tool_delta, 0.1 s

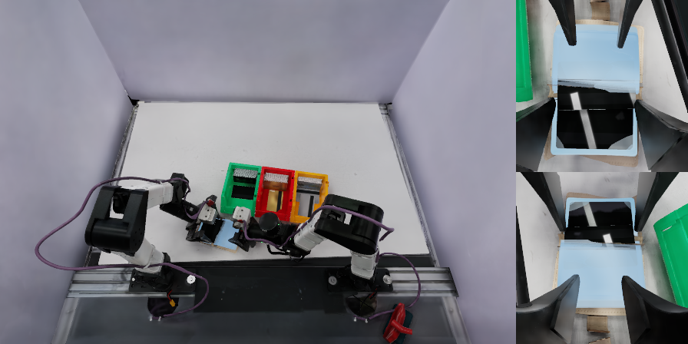R -77 926 317, -89 37 25, 27 1 96, 44. L -147 929 336, 80 57 -20, -24 -2 -97, 85. Camera 957, 0 86 52, 100 -1 0

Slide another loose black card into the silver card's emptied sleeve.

R496499500500497499501 L503503504500501500496
